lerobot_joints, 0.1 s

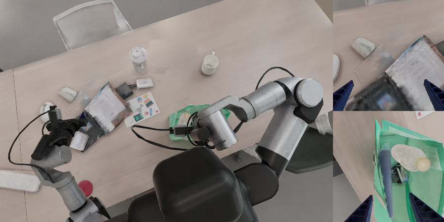R joints -91 -76 53 -148 -101 90 -65, 232 -160 301, 17 7 -98, 94 -32 14, 53. L joints -22 31 18 -104 42 71 104, 533 332 219, 79 -19 -59, -24 -97 -1, 103. Camera 130 14 1119, 26 -11 -96, -38 -92 0
{"right_j1.pos": -90.6, "right_j2.pos": -75.9, "right_j3.pos": 52.6, "right_j4.pos": -147.8, "right_j5.pos": -101.4, "right_j6.pos": 90.5, "right_j7.pos": -64.7, "right_grip.pos": 52, "left_j1.pos": -21.6, "left_j2.pos": 31.0, "left_j3.pos": 18.4, "left_j4.pos": -103.8, "left_j5.pos": 41.9, "left_j6.pos": 71.0, "left_j7.pos": 104.1, "left_grip.pos": 100}

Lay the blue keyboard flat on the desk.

{"right_j1.pos": -90.1, "right_j2.pos": -74.9, "right_j3.pos": 58.1, "right_j4.pos": -148.8, "right_j5.pos": -96.2, "right_j6.pos": 88.3, "right_j7.pos": -63.7, "right_grip.pos": 50, "left_j1.pos": -21.6, "left_j2.pos": 31.0, "left_j3.pos": 18.4, "left_j4.pos": -103.8, "left_j5.pos": 41.9, "left_j6.pos": 71.0, "left_j7.pos": 104.1, "left_grip.pos": 100}
